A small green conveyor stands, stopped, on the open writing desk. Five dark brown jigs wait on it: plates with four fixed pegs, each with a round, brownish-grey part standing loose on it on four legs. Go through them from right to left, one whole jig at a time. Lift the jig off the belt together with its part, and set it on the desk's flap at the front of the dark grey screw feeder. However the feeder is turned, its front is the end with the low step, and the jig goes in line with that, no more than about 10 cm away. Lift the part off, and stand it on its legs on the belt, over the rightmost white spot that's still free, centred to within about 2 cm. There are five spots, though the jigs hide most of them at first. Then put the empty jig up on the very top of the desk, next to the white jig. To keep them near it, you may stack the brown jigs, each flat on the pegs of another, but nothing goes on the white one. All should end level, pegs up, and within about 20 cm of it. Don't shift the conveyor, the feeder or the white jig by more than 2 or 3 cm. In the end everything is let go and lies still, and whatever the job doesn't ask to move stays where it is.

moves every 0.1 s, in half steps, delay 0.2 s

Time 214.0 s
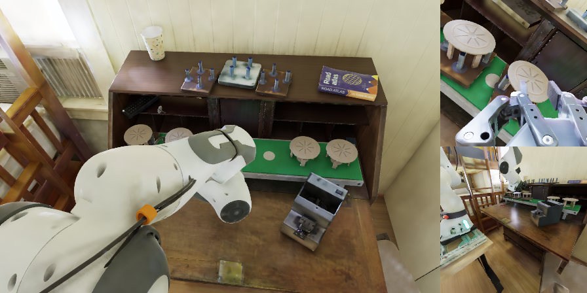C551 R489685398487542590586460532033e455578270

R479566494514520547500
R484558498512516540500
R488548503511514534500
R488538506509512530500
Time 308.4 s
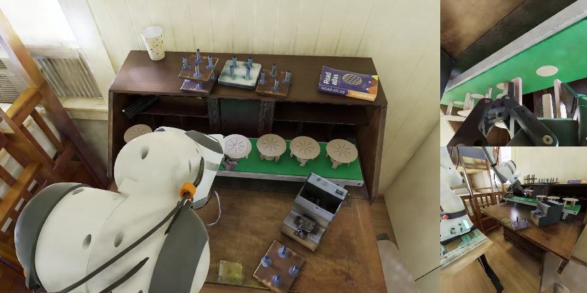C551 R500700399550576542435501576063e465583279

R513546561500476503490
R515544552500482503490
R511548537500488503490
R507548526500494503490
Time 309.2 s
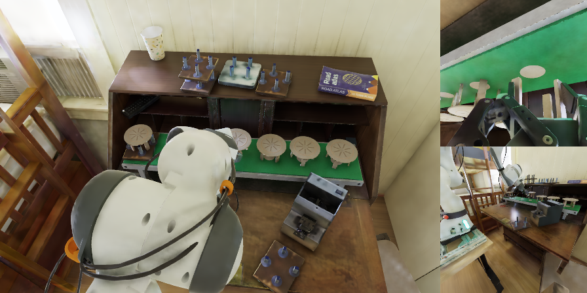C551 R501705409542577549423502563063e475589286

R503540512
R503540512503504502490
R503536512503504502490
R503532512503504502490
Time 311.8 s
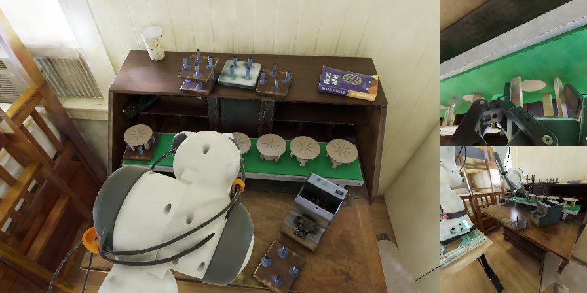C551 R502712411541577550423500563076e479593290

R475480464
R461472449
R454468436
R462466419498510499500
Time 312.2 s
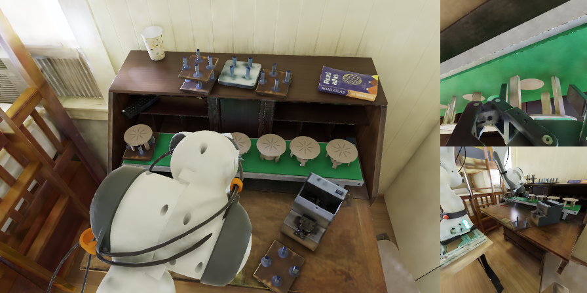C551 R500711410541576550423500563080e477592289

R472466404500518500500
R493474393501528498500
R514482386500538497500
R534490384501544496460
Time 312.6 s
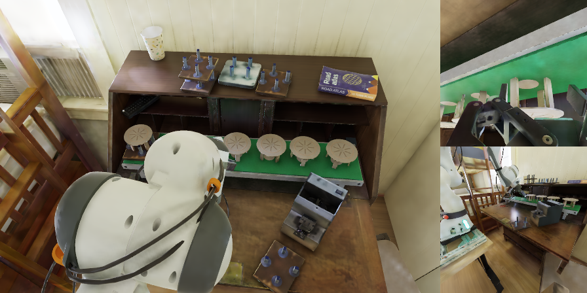C551 R495707402543576549425499566080e470586284

R541496387501546496460
R546502391502546494463
R548506395502548494473
R548508398501548496484
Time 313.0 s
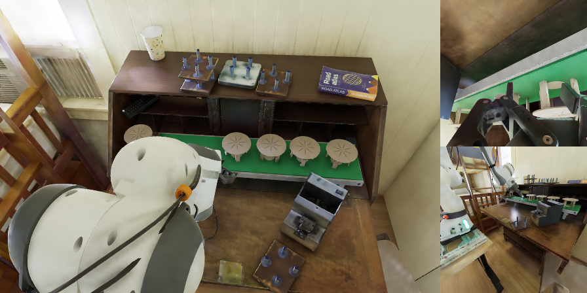C551 R499706389554574541440500580061e463581278

R548508400501546496494
R547510402501546496500
R549510403501546496500
R549514403501544496500
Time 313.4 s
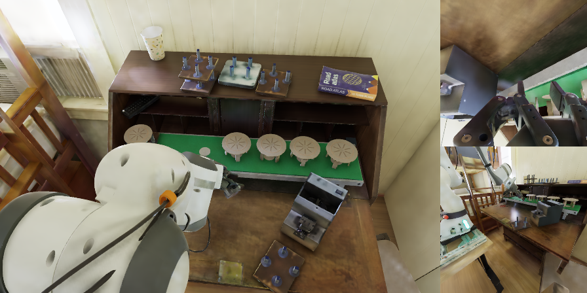C551 R507707376564571528460500592040e459580275

R547514405500544497500
R547518405498544496500
R546518406498544496500
R544520410498542496500
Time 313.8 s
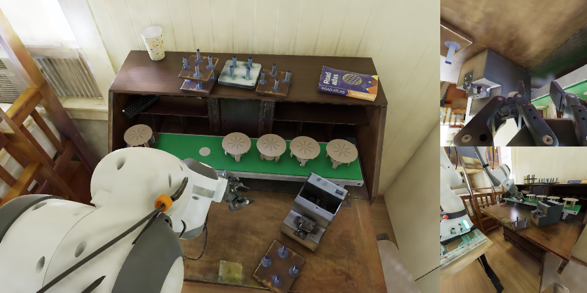C551 R515708363572568513482500598040e458579273

R541524410498542499500
R541530410498542499500
R540534411497540500500
R524532437498528503500
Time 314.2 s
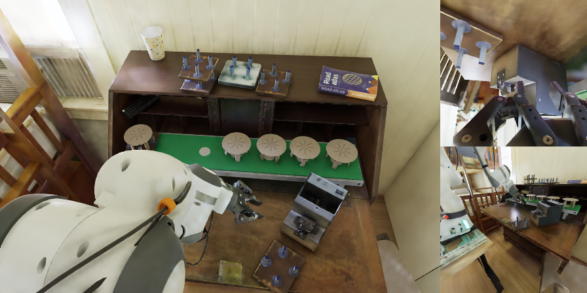C551 R523709350576565498503499600040e459579273

R519538444496526505500
R517538447496526505500
R515538448496524505500
R510536462496518505500
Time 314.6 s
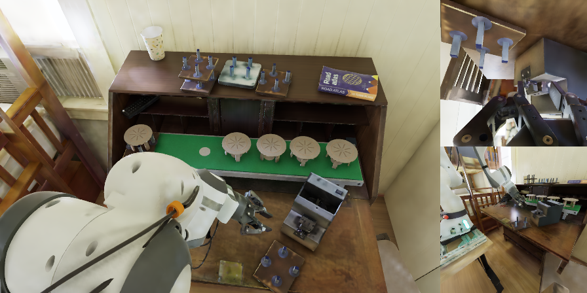C551 R528711340577563487519498598040e461580273

R509538469496516505500
R507538475495514506500
R507538478497512508500
R506536482497512508500
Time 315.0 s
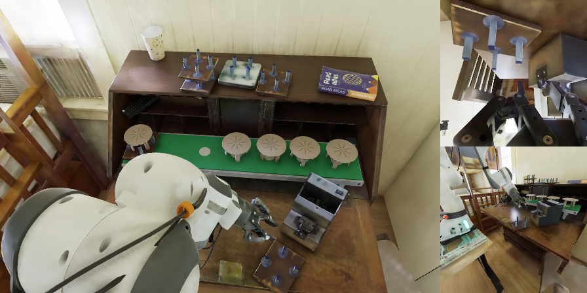C551 R531713335576562480527498596040e463580274

R508534486497510508500
R507532488497510508500
R507532491497510508500
R506532492498508506500
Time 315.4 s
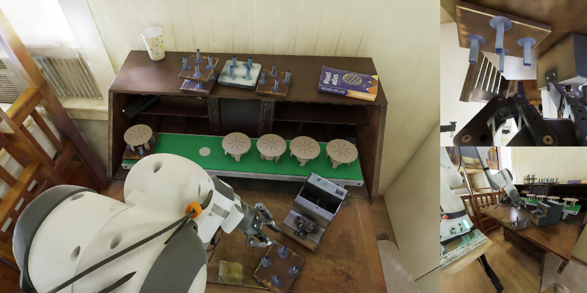C551 R533715331575561476532498595040e465581275

R504530495497506508500
R501528498497504508500
R500524503497504508500
R500522503498504506500
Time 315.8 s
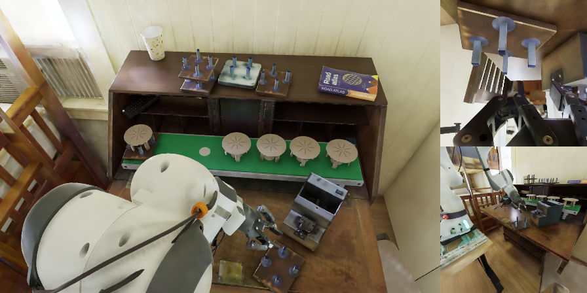C551 R534716330575561474534498594040e466582276

R499522504498502506500
R498522503497502508500
R498520503497502508500
R498514503498502506500
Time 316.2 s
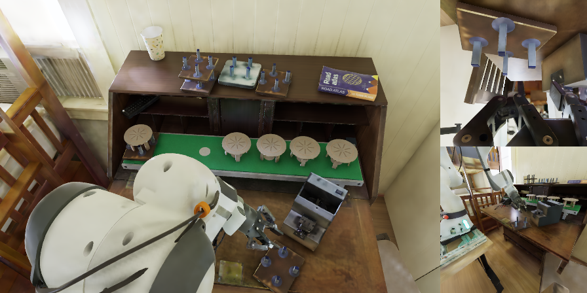C551 R534717330574561473535498594040e467582276

R498508503
hold
R497496500
R498494499
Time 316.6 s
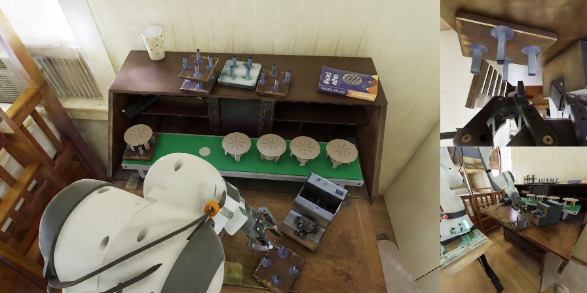C551 R534720330572563472536499593040e469583278

R500494497
R500494497
R501494496
R500494497
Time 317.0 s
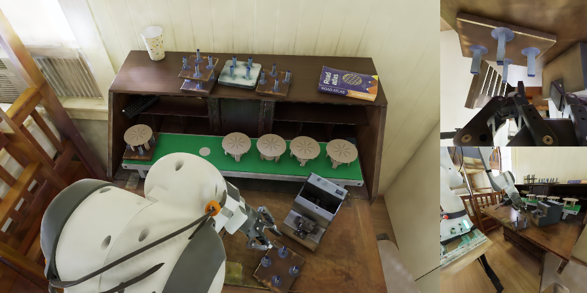C551 R534720330572563472536500593040e470583278

R500494497
R500494497
R500494497
R509506495
R517520491
R526532487498498499500
R530544488
R523544490
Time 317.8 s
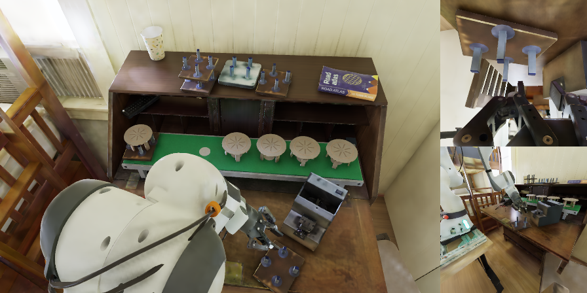C551 R535720330572563472536500593040e470583278

R522548495
R520544501
R520542503
R521540506506500499500
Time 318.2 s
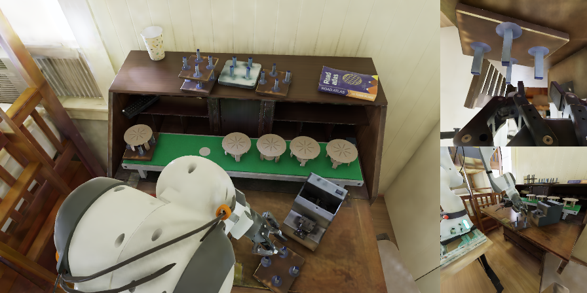C551 R538723327572562471535503594040e473585279

R519540508506500499500
R519540508506500499500
R519540508506500499500
R517538508506500499500
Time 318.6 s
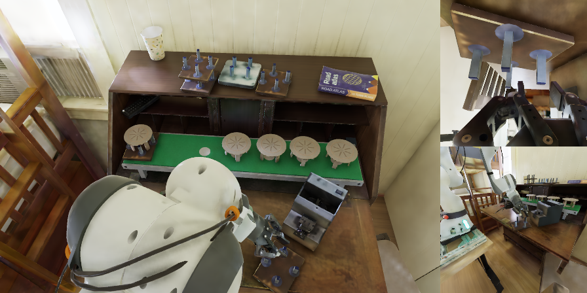C551 R540725326573562471535503594040e475586279

R512534507506500499500
R508530509507500501500
R508526509506500499500
R507524511506500499500
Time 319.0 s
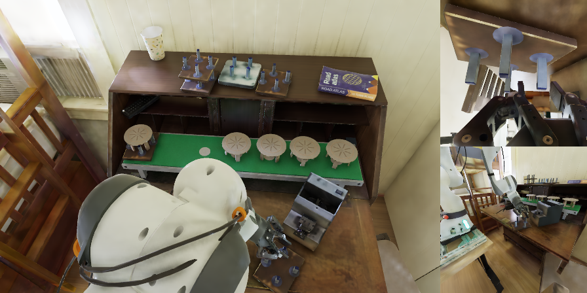C551 R541727326573562471535503594040e477587280

R507522511506500499500
R504522508
R502518507
R501510506
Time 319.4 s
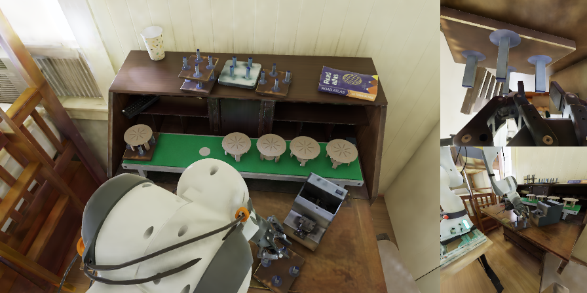C551 R542729326573562471535502594040e478588281

R499504504
R498498503
R498496503
R497496500
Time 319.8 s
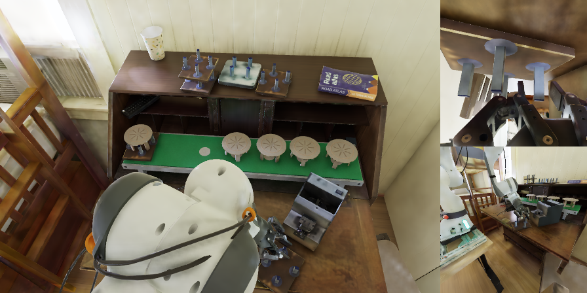C551 R542731327573563472536501593040e480589282

R497494500
R498494499
R498494499
R500494497
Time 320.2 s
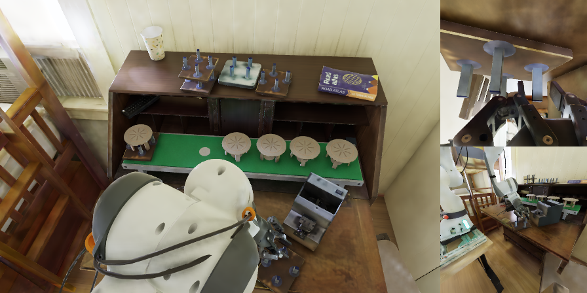C551 R542731327573563472535501594040e480589282

R500494497
R500494497
R500494497500500500460
R500494497500500500460
R498496496500500500463
R497498495500500500474
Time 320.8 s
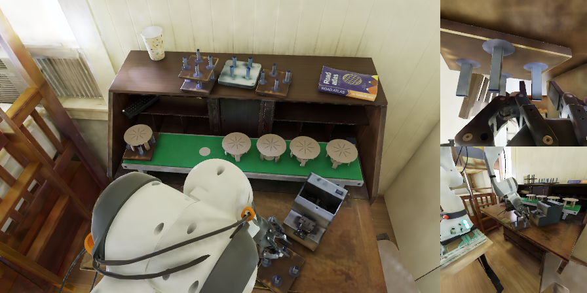C551 R542731327573563472535501594031e480589282

R497500495500500500484
R495500496500500500486
R495498496500500500486
R497498495500500500486
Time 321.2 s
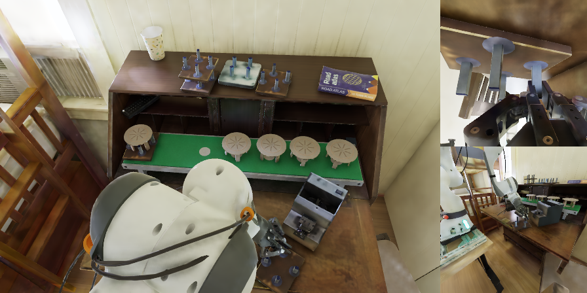C551 R542730327573563472535500594014e479589282

R497480495
R497460495
R498432496
R504404498
R512408502495498496490
R516420502495496493490
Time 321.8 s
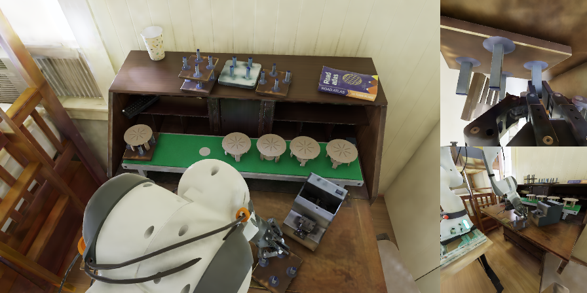C551 R540729327571565473536499593014e477587280

R516442500494496495490
R515460497494496495490
R516468500494498498490
R517468501494498498490
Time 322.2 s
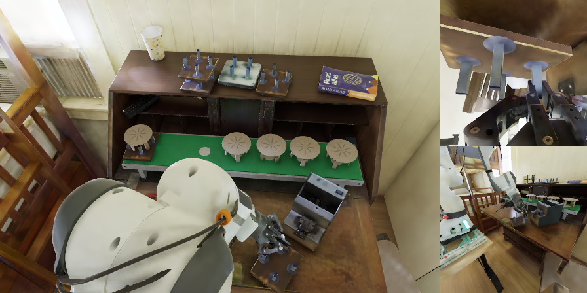C551 R540722327572565473536498593014e472584277

R518468504495498496490
R515472504
R509482505
R505492504
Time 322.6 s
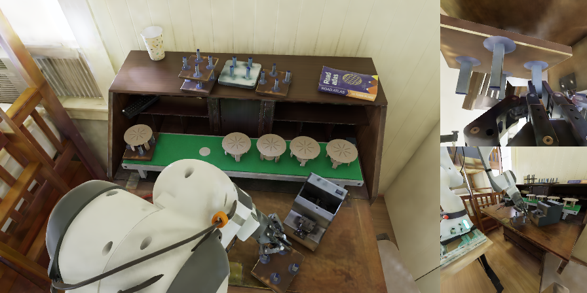C551 R541720326572564473535500594014e471583276

hold
R503504500
R503504500
R502506501
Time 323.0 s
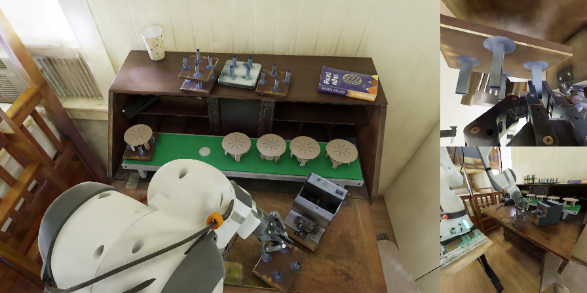C551 R542718327573563473534500594014e470582275

R500506503
R500506503
R500506503
R500506503
R500506503
R502506504
R500504503
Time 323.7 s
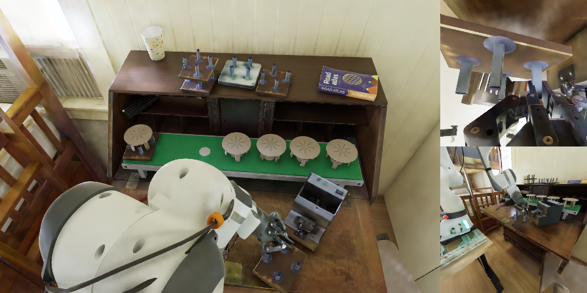C551 R542718326573563473535500594014e470582275

hold
hold
hold
hold
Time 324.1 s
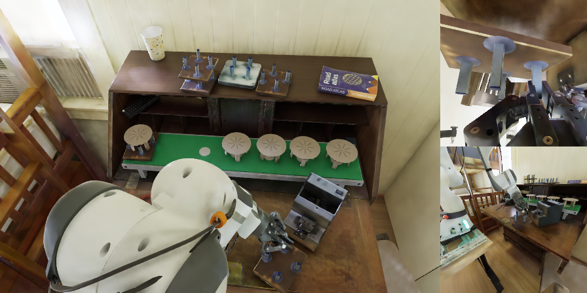C551 R542719327573563472535501594014e470583275

R498454503500496500490
R496410505500494500490
R488368511500486500490
R484338518501476498490
R474328526501466498490
R466332524501460498490
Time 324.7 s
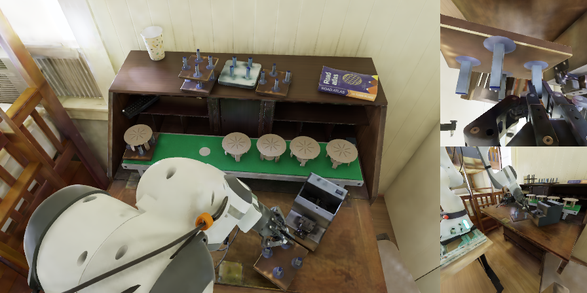C551 R542710329572563473534502594014e465580272

R461344533501454498490
R460354545501450498490
R462364561501446498490
R464372574501446498490
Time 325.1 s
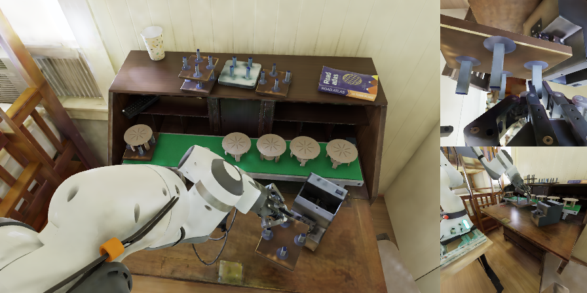C551 R539688337576564486517501599014e447576261

R468384589501444498490
R472392600501444498490
R480406602503448500490
R488416603503454500490
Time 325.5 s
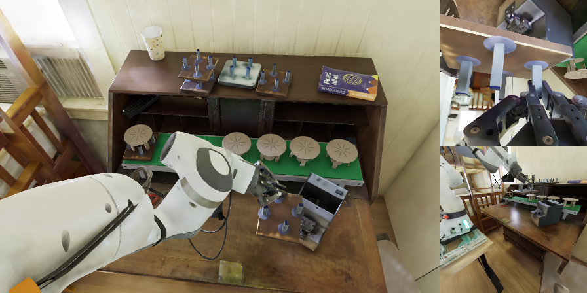C551 R534672349577563506491502600014e436575253

R496438576503466500490
R499446576503468500490
R498450583503468500490
R500450597504464501490
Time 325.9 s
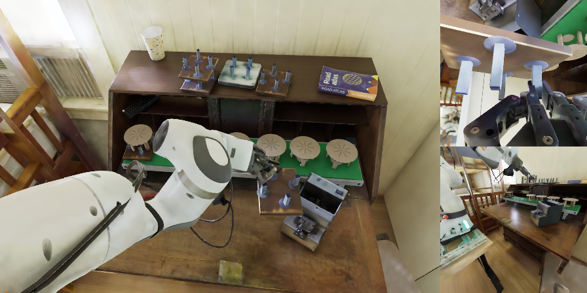C551 R531662361575563520472502596014e435576251

R501450608503464502490
R503452615505464504490
R505454616505464504490
R507456620505464504490
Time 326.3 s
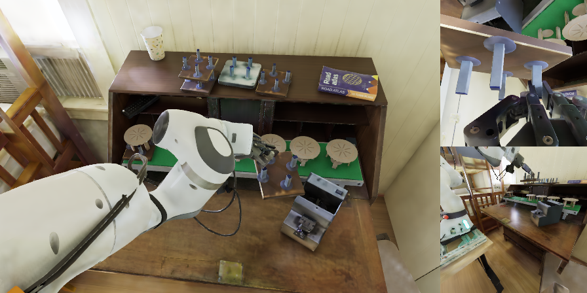C551 R529656371572563530459503591014e437575253

R508458619504464501490
R510460620504464501490
R511460621506464502490
R513462622506466502490
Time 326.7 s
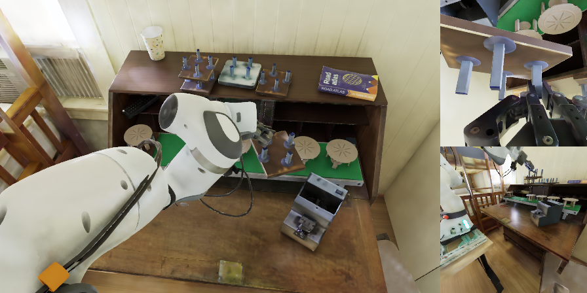C551 R528652385566564540446503584014e443575258

R511464624506466502490
R513466625507468501490
R513466625507468501490
R515468626507468501490
